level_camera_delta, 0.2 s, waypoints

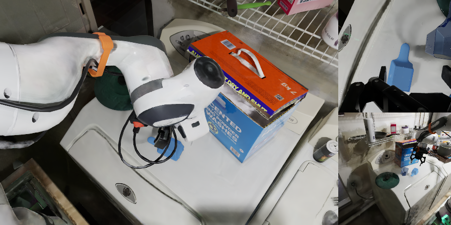R -23 679 368, -29 94 16, 27 -8 96, 88. Camera 801, 0 85 53, 100 0 0

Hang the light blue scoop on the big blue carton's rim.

R522505495497511507500
